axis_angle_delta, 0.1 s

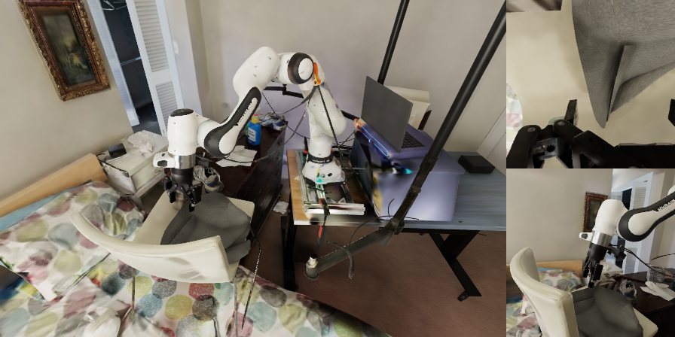R 571 455 249, 11 24 -97, -89 46 1, 84. Camera 285 1052 902, 4 -79 -62, -100 -5 0

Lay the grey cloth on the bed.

position: 1.4 0.9 -0.4; rotation: -0.62 -0.77 0.13 0.5
